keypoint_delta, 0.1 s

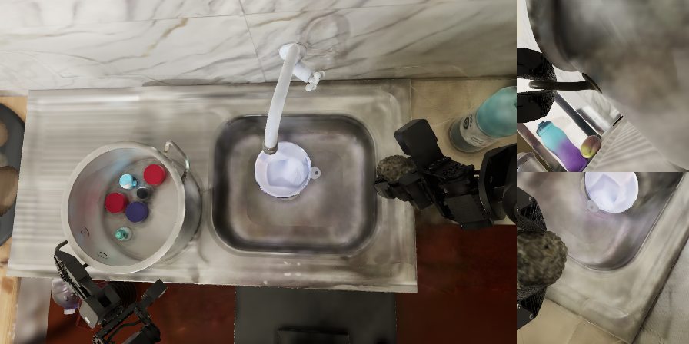R 176 812 116, -21 93 31, 84 1 54, 65. L -534 724 -69, -70 -4 72, -55 67 -50, 9. Camera 1008, -14 98 14, 99 14 0

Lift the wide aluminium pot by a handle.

R552502501540501527475500477 L504501497505494504495506495
